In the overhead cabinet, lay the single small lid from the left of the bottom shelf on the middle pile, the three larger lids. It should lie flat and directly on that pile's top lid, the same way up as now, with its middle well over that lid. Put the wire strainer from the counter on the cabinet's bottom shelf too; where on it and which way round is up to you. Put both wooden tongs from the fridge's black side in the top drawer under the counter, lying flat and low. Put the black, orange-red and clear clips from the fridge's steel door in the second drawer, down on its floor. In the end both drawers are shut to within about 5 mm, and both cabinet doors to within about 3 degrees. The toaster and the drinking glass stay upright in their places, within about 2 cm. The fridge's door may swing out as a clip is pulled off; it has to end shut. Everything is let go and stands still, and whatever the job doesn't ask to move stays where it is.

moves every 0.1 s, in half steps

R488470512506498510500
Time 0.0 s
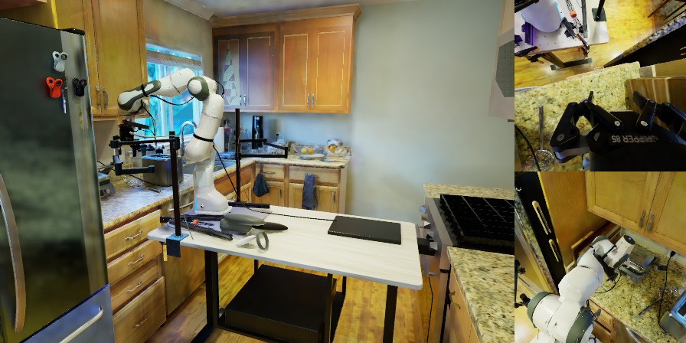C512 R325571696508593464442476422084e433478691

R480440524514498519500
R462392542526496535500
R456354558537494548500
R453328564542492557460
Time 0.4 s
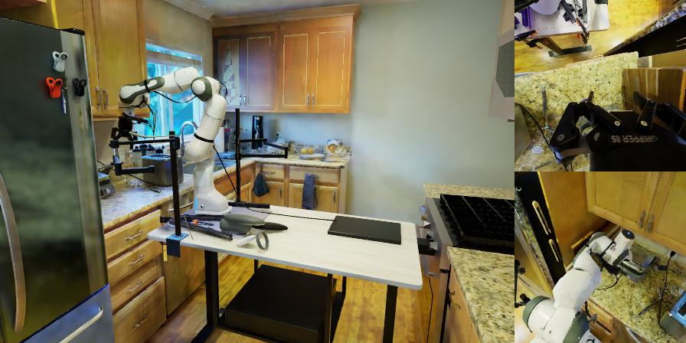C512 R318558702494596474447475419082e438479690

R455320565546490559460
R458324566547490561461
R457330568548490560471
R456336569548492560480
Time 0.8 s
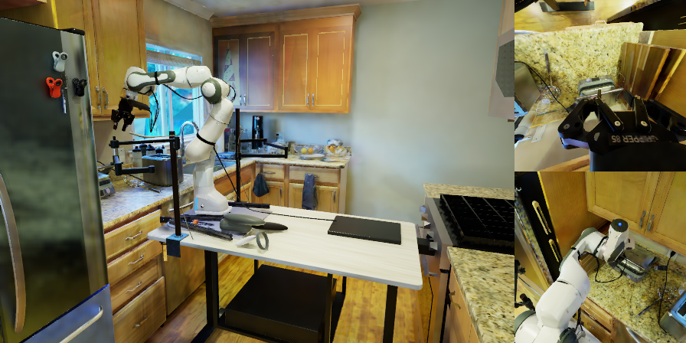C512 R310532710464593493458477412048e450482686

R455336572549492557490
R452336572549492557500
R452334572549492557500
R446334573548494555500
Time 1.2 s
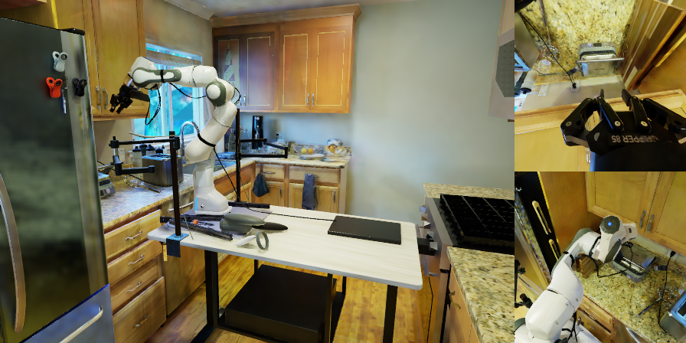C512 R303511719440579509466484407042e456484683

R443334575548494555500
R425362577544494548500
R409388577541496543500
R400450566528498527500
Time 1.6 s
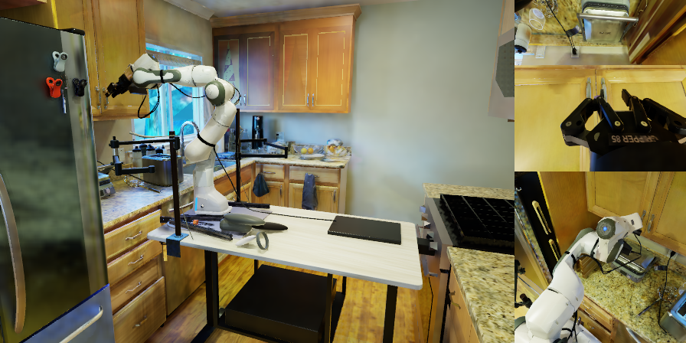C512 R294489728420556521471494404042e455484683

R393498559517498513500
R402522546511498503500
R414524539507500500500
R431514533507500500500
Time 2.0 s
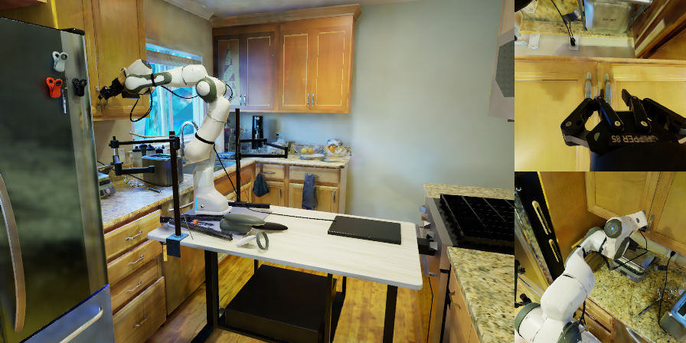C512 R280492734417551523472497404042e443480687

R446506526507500500500
R466496521507500500500
R479490515507500500500
R487486513508500502460
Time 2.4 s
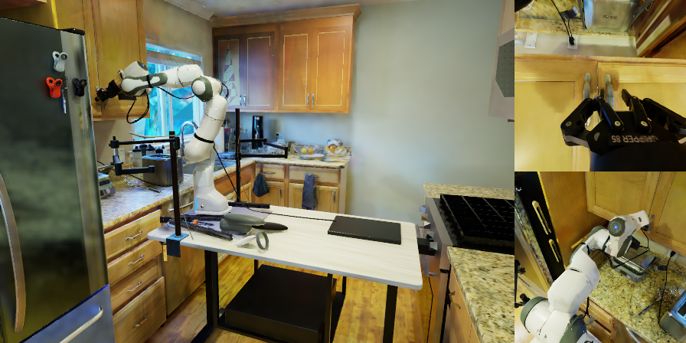C512 R275494735417551523472497404042e438479689

R493486511508500502460
R493488511507500500461
R493490511507500500471
R491490505506500501480
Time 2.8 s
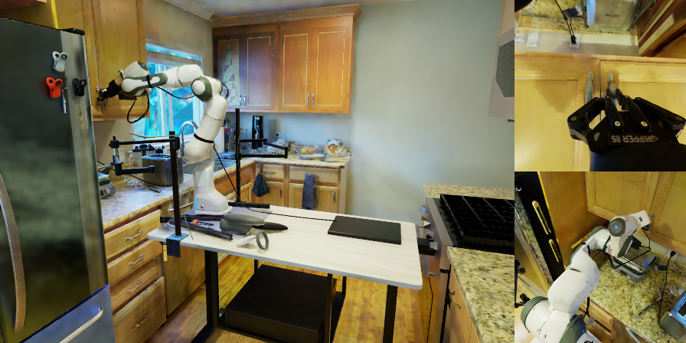C512 R275494737417551524472499404015e438479689

R500500500500500500500
hold
hold
R500500500500500500514
R514500492500502500485
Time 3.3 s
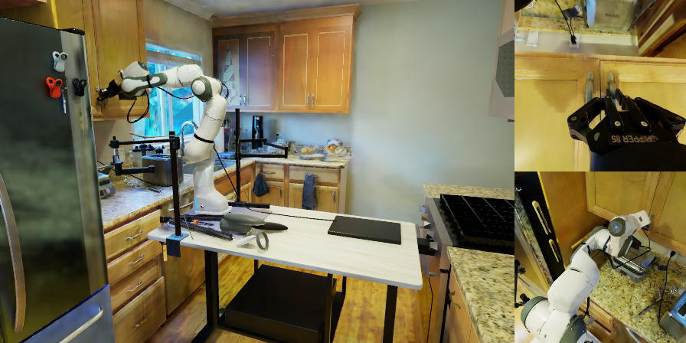C512 R275494737417551524472499404017e438479688

R528500485503504501485
R544500476503506501480
R559500466503510501485
R596500439501514502485
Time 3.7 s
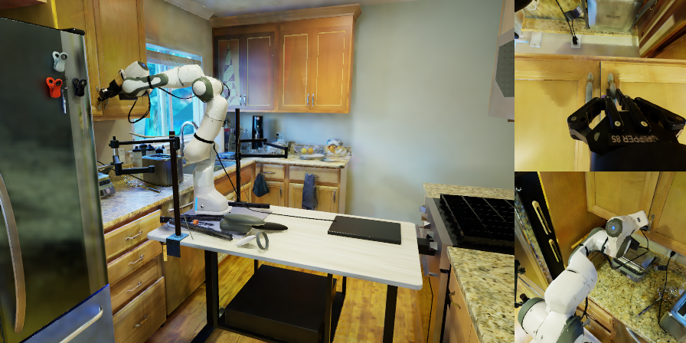C512 R278494736418551526469500405015e441480685

R629500412501520502485
R653500382501524502490
R670500360501526502490
R667498341501526502490
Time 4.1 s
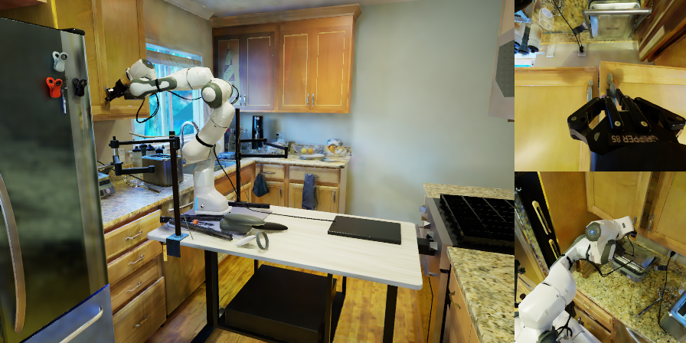C512 R295494725422552535459500409015e455487672

R659496327502526503490
R639492318503526505490
R623490314504526507490
R603488312502524508490
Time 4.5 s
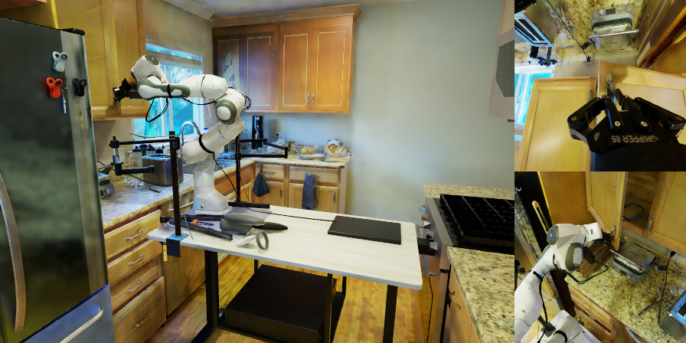C512 R313494705428553545447502415014e470501658

R586488311502524508490
R569488310500524507490
R556488308497524507490
R538488317496522505490
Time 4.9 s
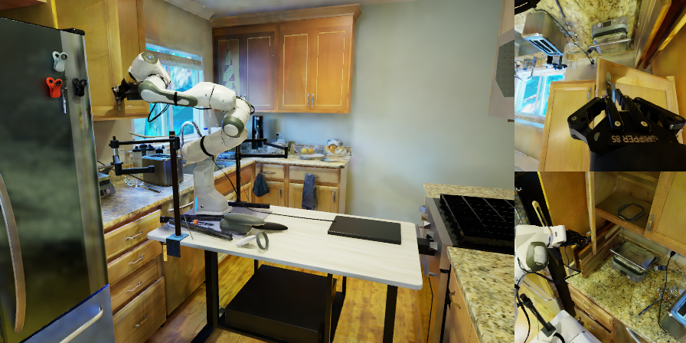C512 R328494675435550557435503424013e477515648

R525490327496522505490
R512490354495520503490
R503490379495518503490
R498490405494516501490
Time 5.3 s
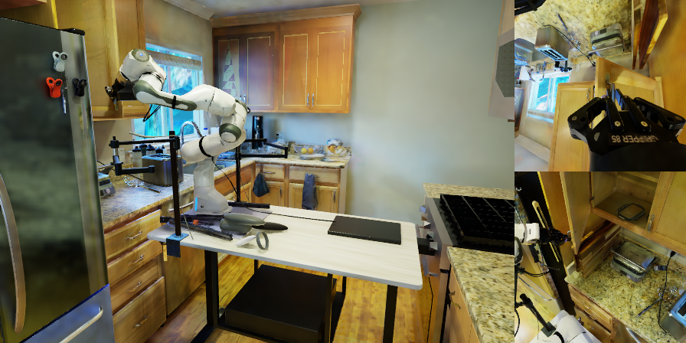C512 R331494653440549563429502430013e473518641

R495490423494512501490
R495490449494508501490
R493490469494504501490
R493490485494502501523
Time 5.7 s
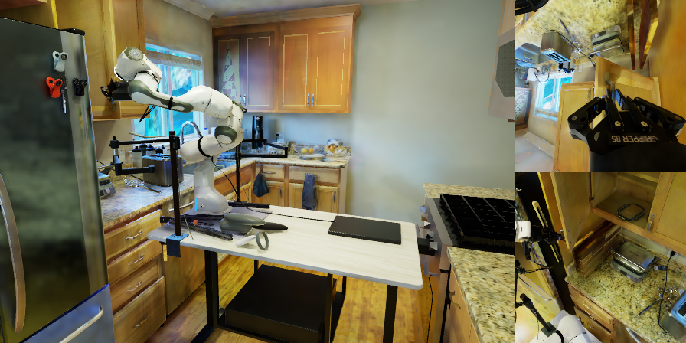C512 R332494646442548566426502433013e469519637

R495490491494500501523
R493490493494500501523
R494494494493500500514
R497498495494500499505
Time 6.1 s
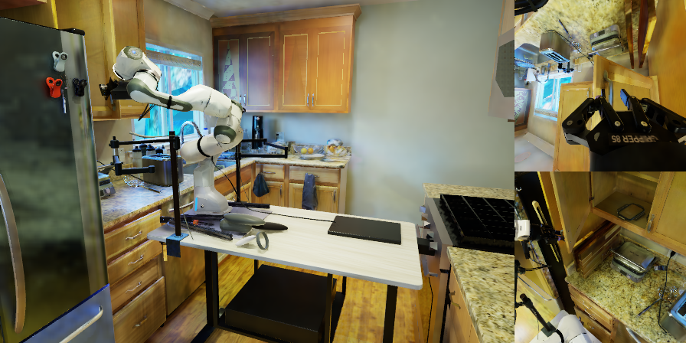C512 R330492645442548565426501433036e468519637

hold
R504502500
R507502500
R507502500
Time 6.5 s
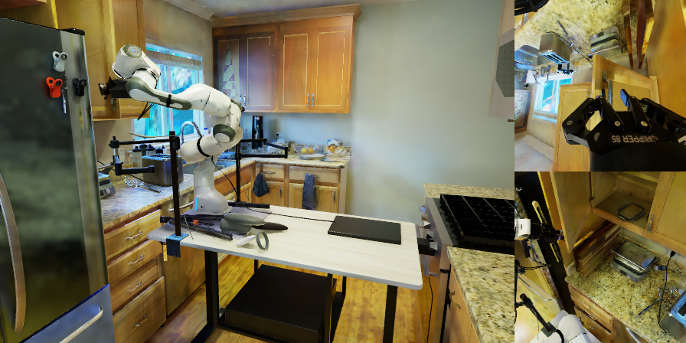C512 R330492645442550565426500433036e468518637

R504502500
R503502501
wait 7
R522486482
R541468460
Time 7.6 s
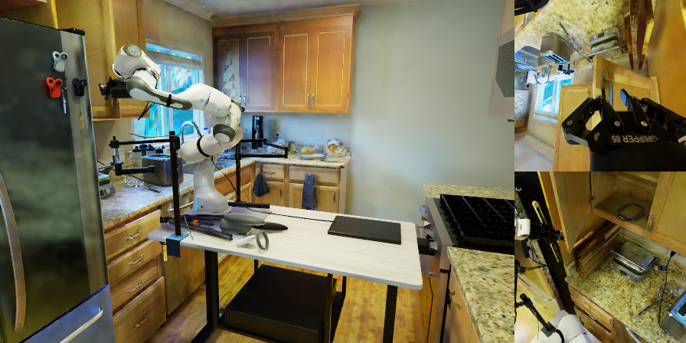C512 R331492645443550565425501433036e468518637

R578444473496484498500
R606424496495468496500
R605422556492450491500
R592430603492438486500
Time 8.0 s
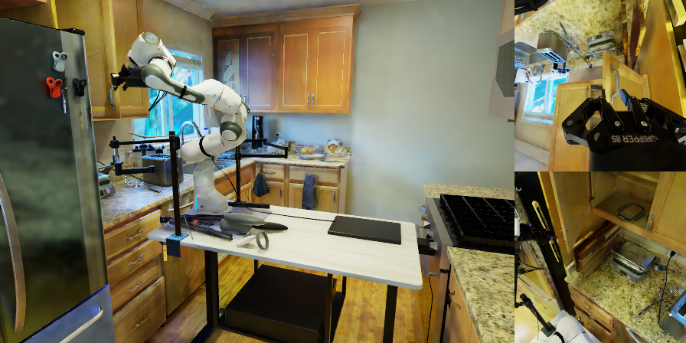C512 R345480644435553554435499424036e476516646

R537450644493434485500
R486466664497436488500
R429480663501444490484
R392488653502452492484
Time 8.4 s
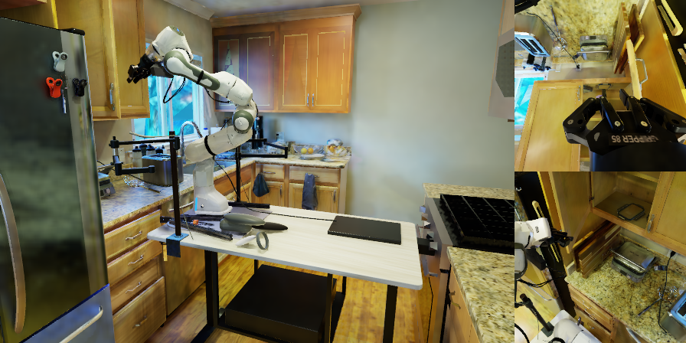C512 R347473668426560529461497408028e486510666

R358496627506464494487
R335500606507472496500
R319506580508480498500
R310508565508486498500
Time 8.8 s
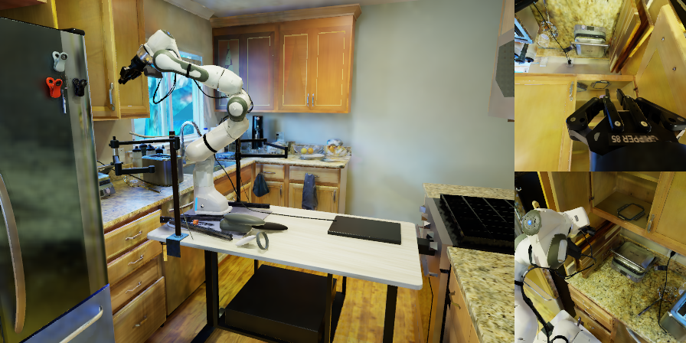C512 R326473684424562518474497403019e477498675

R307504557507490500500
R306498558507492500500
R311494560508494502500
R316492559508494502500
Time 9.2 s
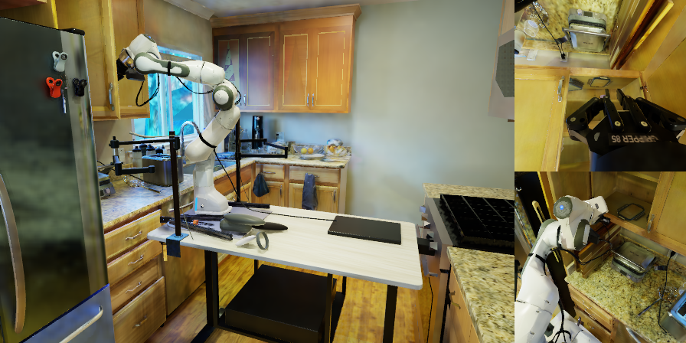C512 R301476692424563516477497403019e459486679

R339490552508494502500
R360488544508494502500
R387486534508494502500
R408484526508494502500
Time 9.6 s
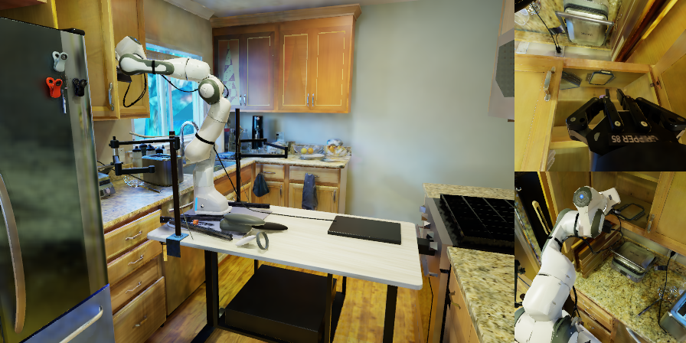C512 R282477699424563514479497402019e443480683

R437482515508496502500
R459482509508496505500
R477484505508498505500
R486486504509498504500
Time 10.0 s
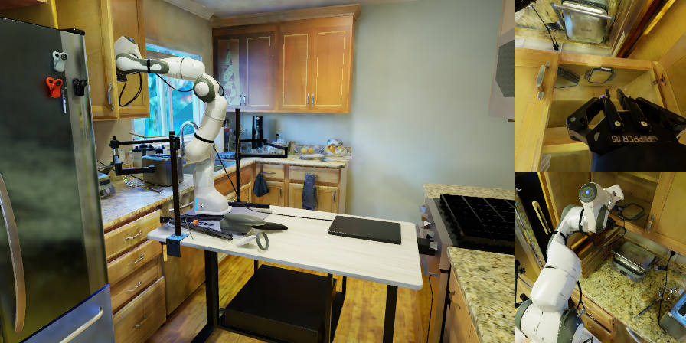C512 R277476700424563514480497402019e438479685

R490488504509498504500
R490490504508498502500
R489494502507498503500
R491498501
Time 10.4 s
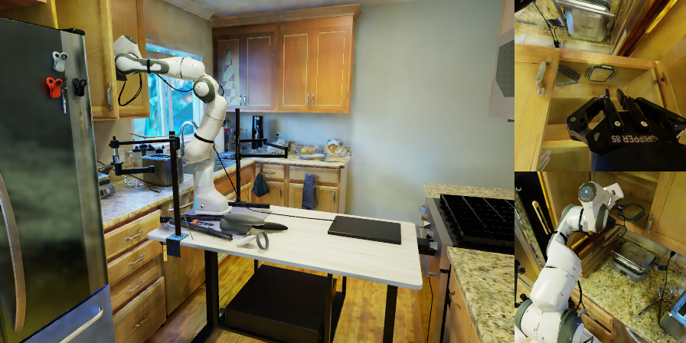C512 R276475700423562515481499402019e437479685

R493500500
hold
hold
hold
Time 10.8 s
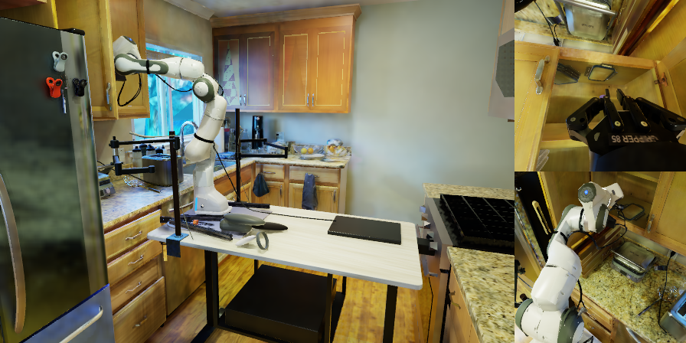C512 R275475700423561515481500402019e437479685

hold
hold
hold
hold
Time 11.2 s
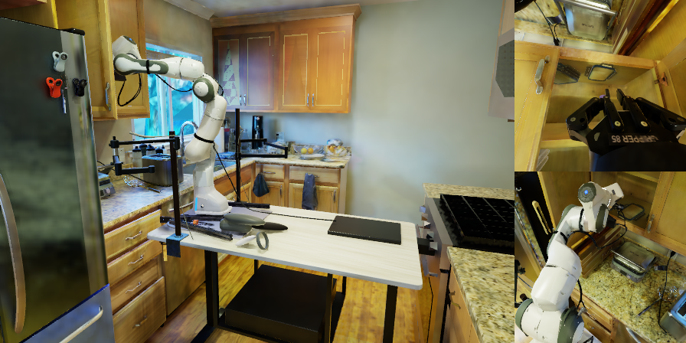C512 R275475700422561515481500402019e437479685

hold
hold
hold
hold
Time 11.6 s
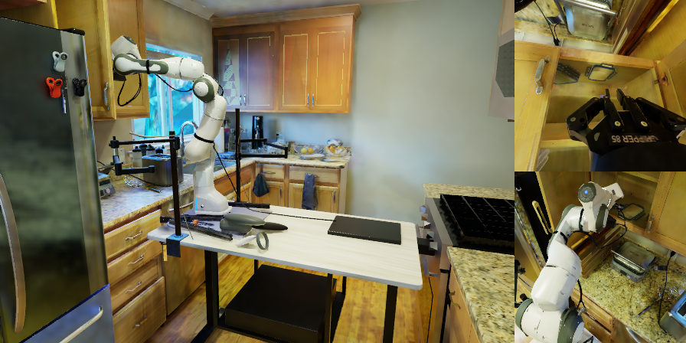C512 R275475700422561515481500402019e437479685

hold
hold
hold
hold
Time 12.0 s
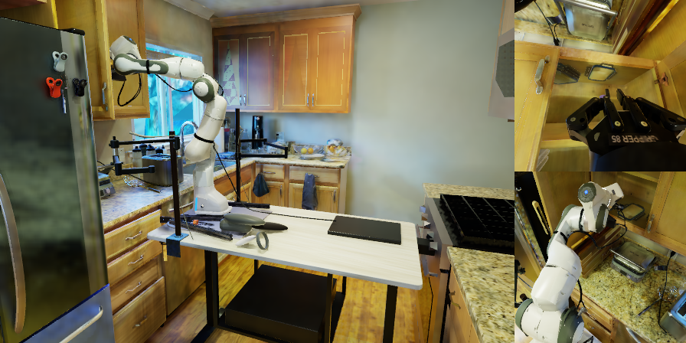C512 R275475700422561515481500402019e437479685

hold
hold
hold
hold
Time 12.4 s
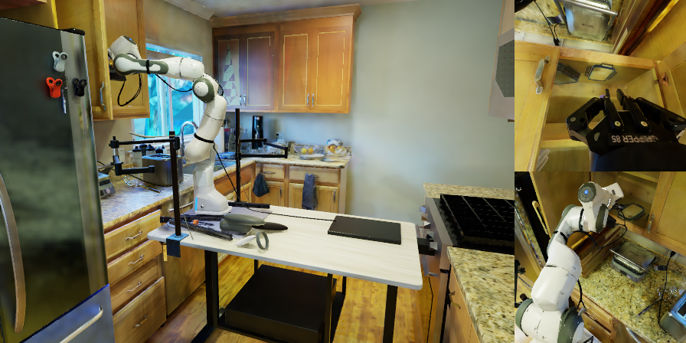C512 R275475700422561515481500402019e437479685

hold
hold
hold
hold
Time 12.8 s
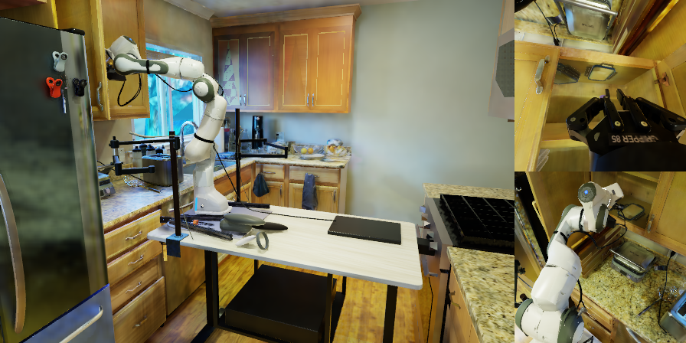C512 R275475700422561515481500402019e437479685

hold
hold
hold
hold
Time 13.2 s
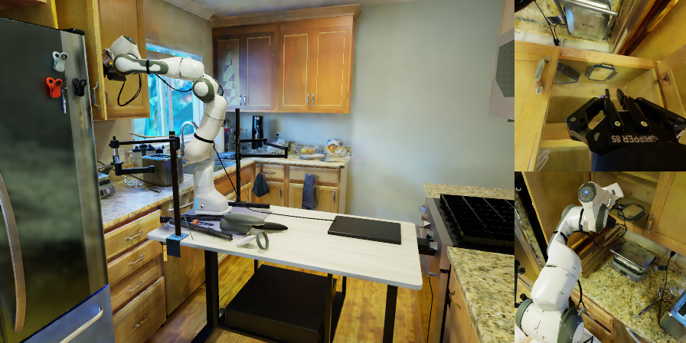C512 R275475700422561515481500402019e437479685

hold
hold
hold
hold
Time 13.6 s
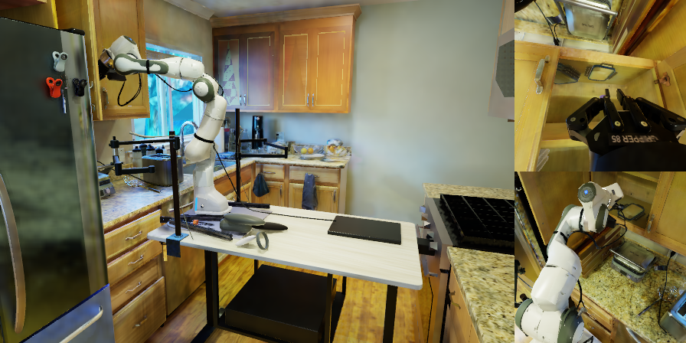C512 R275475700422561515481500402019e437479685

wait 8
R476512510500502500500
R450520521500504500500
R405536540501508502500
R364546553502510503500
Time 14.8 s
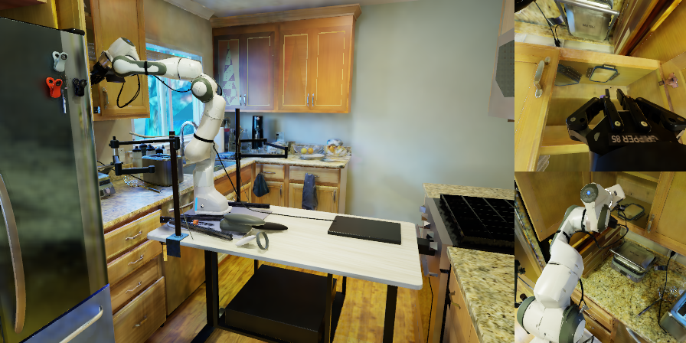C512 R271479703423562517479500402019e433479686

R331552561501510506518
R314552565501510509518
R308548566501510509515
R307546564501508509506
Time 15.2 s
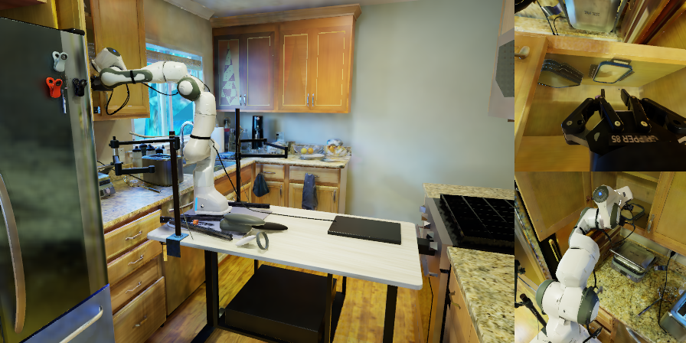C512 R253488712424561522473501404038e417479691

R306542563499508510500
R305540561499508510500
R305542561500508512500
R303544558500508512500
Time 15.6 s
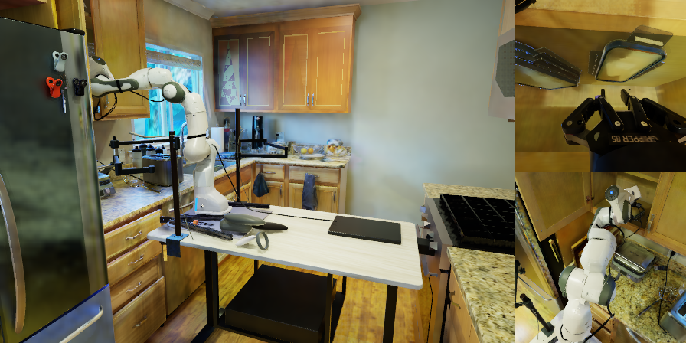C512 R227496723423558527468501405038e392487701

R317544549501508509500
R331542545501508509500
R357534534501506506500
R379526528501506506500
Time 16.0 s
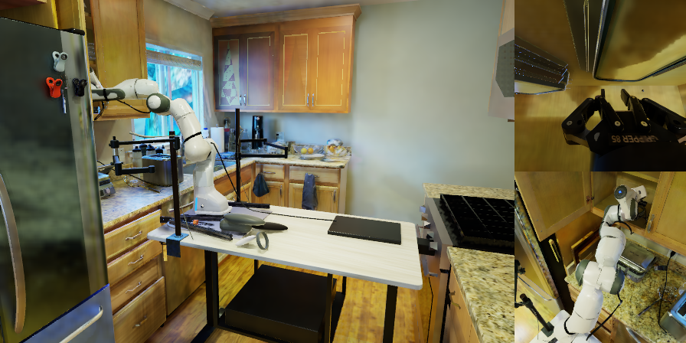C512 R208504731424558529464499407038e371502706

R415514515503504505500
R441496503507502507500
R467496499509500506500
R482514494509500504500
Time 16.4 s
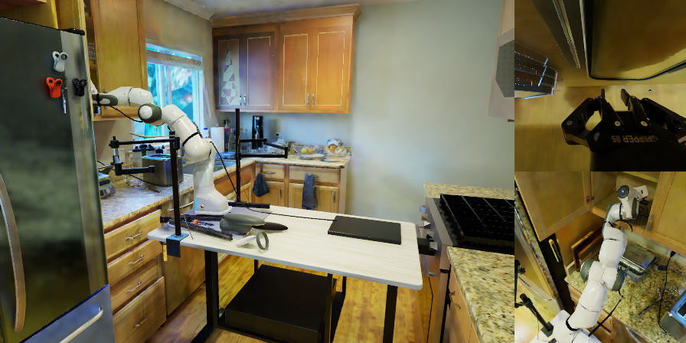C512 R200505733423556530462497407038e361514706

R489534490507498500500
R491546489507498500500
R493550488506498501500
R498550489
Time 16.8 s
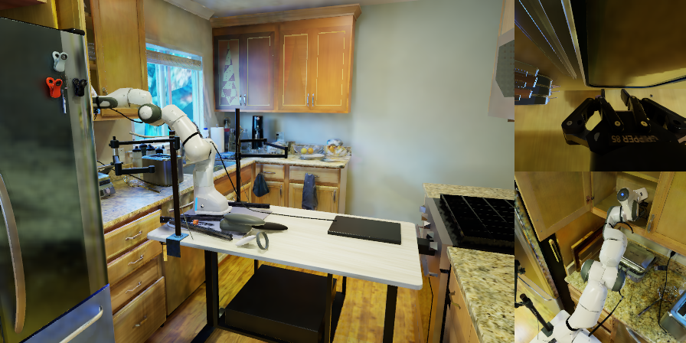C512 R198510733422555530463498407038e361513707

R529536478
R558522464
R583522451504502495500
R600524445503502493500
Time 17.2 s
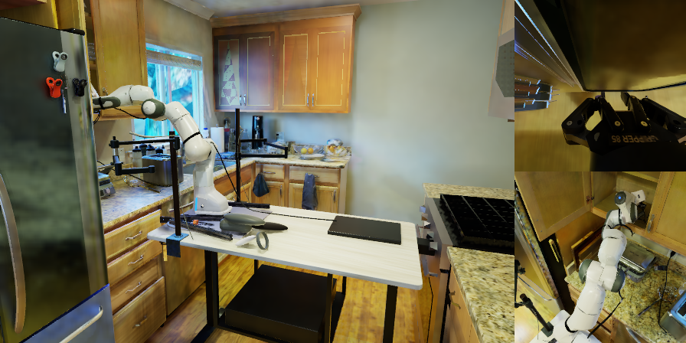C512 R201510730421553530463497407038e366507707

R609524447503502493500
R611526451503500493500
R588528467504500495500
R563528480504500495500
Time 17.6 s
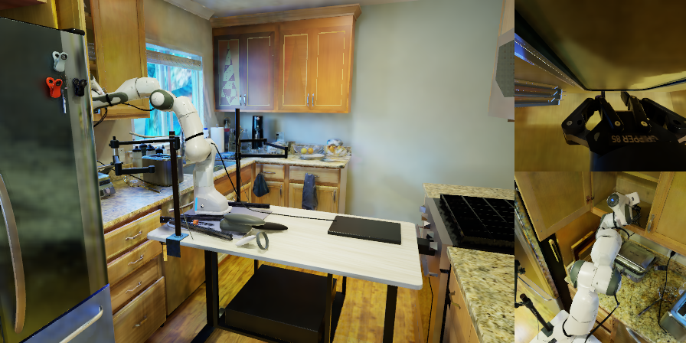C512 R213510723422554530463498407038e379495703

R541528491
R523526495
R513522494
R509520495
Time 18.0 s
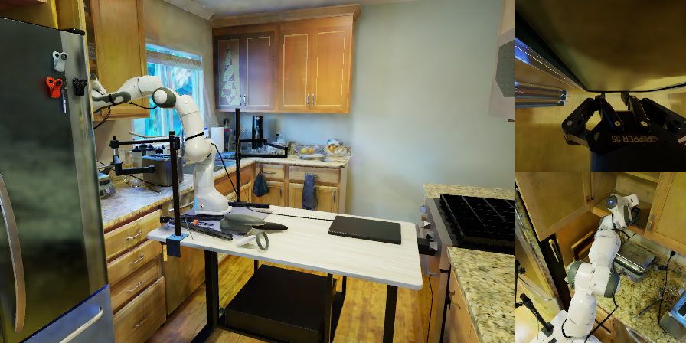C512 R216511723422554531463499407038e382492703

R507520493
R506520494
R503520493
R500520496
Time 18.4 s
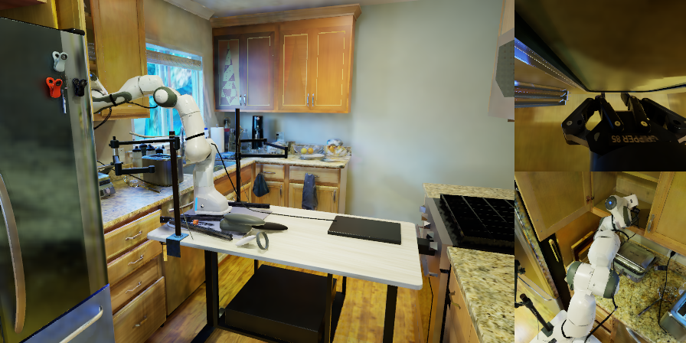C512 R217511723422554531463499407038e383491702

R498520497
R497520495
R497520495
R495496496
R493470497
R515448486514494492500
R536428475525488487500
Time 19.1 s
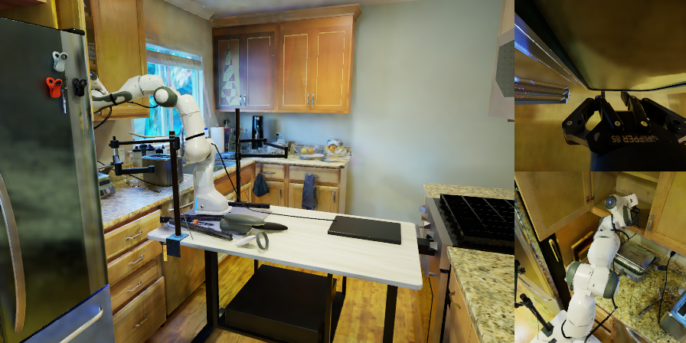C512 R218509723422554532463502407038e385490702

R572428453543480478500
R603440439557472470500
R629460430567468464512
R642472429570468462512
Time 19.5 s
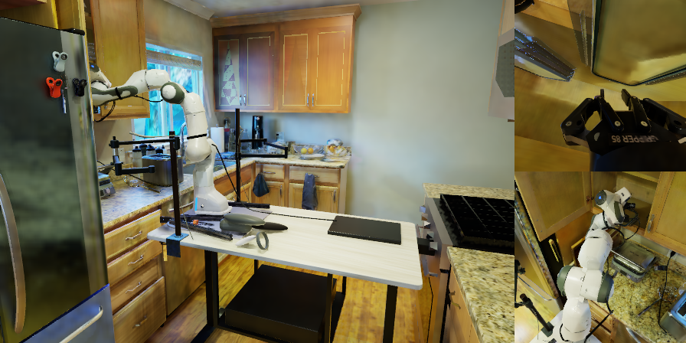C512 R230501715425555536477530407045e395485698

R645480434573468462509
R645482439574468464500
R637490444577468469500
R627494448579468472500
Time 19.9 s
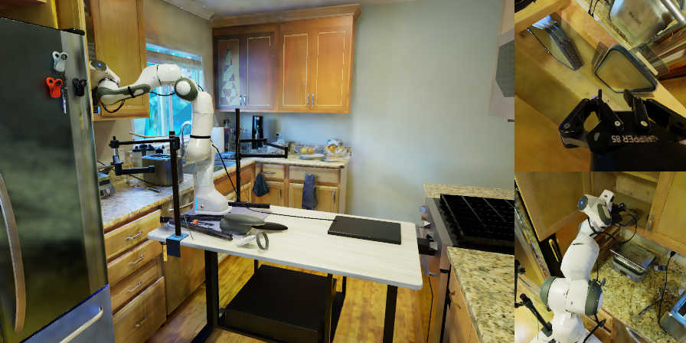C512 R249500705427552544499564423050e413479692

R613504454581468479500
R599510458581470483500
R576516467580470493500
R555520471575470501500
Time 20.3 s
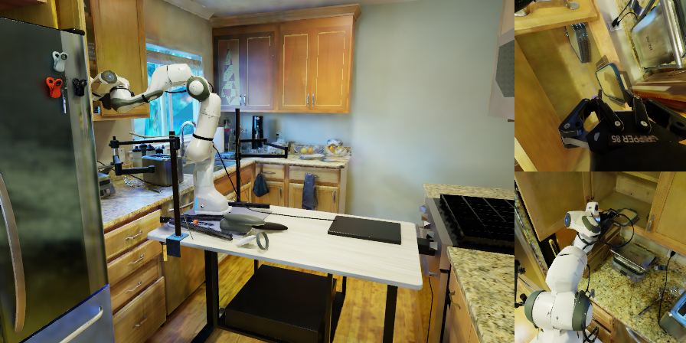C512 R263504699424538552514589456050e427478688

R531522481564474508500
R516520488551478511500
R502510492541482513500
R493500493532484513500
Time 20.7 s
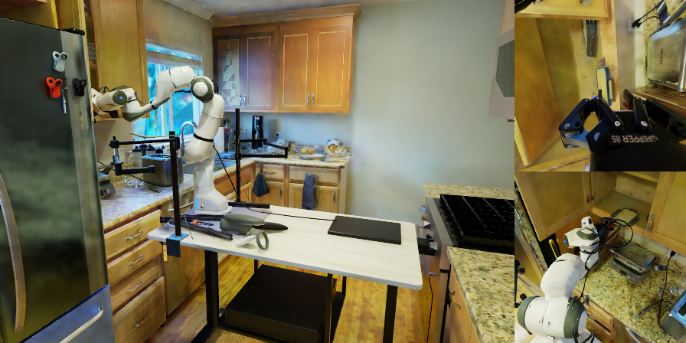C512 R267512699417521552515598484050e432479685

R489488490524488513500
R487482490517490513500
R485472488511492510500
R485464488505496509500
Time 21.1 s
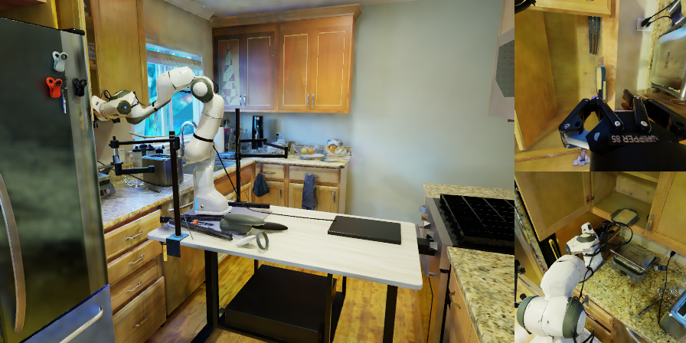C512 R267515699414514550513599494050e432479685

R485460488502498508500
R484458486501498509500
R485458488501498509500
R485458488500498507500
